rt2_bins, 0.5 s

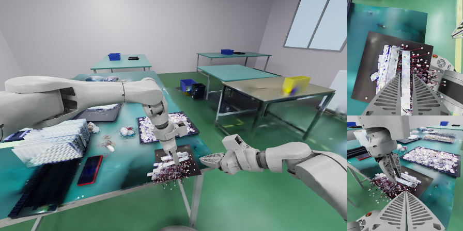R 334 -106 106, 51 64 -58, 78 -63 0, 0. L 380 15 50, 9 -23 -97, -92 -39 1, 27. Base. Camera -115 26 598, 87 0 -50, 0 -100 0

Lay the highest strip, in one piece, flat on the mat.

0 128 128 128 128 128 128 255 130 126 131 127 127 128 224 128 128 128
